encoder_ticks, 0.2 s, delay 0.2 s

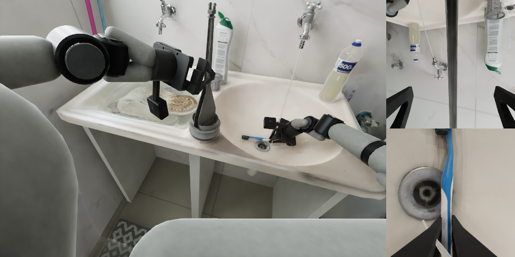R joints -27 36 -28 -64 -16 -2 -53, 588 -260 -154, 27 38 -89, 96 -19 21, 10. L joints -63 82 -61 -140 -99 -15 -5, 465 59 239, 65 -63 -43, 69 72 -1, 89. Torso joints 617. Base. Camera 62 61 457, 70 1 -72, 0 -100 -1
1743,2456,1725,1318,1868,2025,1440,10,1326,2976,1355,458,923,1880,1996,89,617,0,0,2048

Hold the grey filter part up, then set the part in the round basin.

1743,2461,1724,1307,1872,2026,1440,0,1256,2956,1277,485,923,1895,1995,89,617,0,0,2048
